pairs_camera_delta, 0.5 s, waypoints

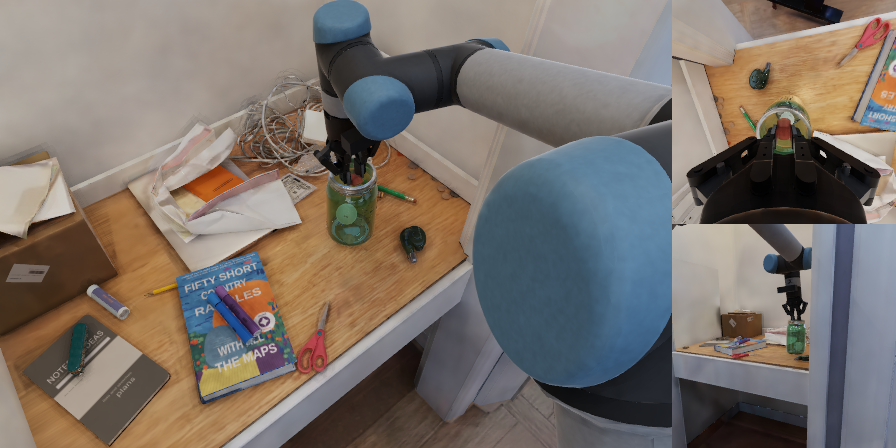R 30 -93 849, 8 59 80, -85 47 -26, 20. Camera 759, 0 -64 -76

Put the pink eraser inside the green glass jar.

position x=+1 y=+2 z=+4 rotation rx=-0.1 ry=+0.0 rz=+0.0 grip=+11
